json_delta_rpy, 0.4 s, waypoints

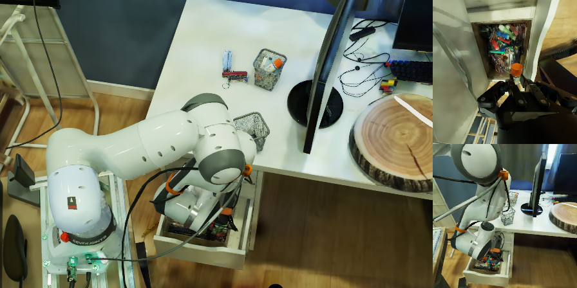R 278 169 -172, -19 23 -95, -43 -89 -13, 24. Camera 183 -659 1476, 12 55 -83, 98 -21 0

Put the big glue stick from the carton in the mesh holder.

{"arm": {"position": {"x": 61.8, "y": -38.0, "z": 166.6}, "rotation": {"roll": -17.1, "pitch": -14.4, "yaw": -13.1}, "grip": 0.00}}
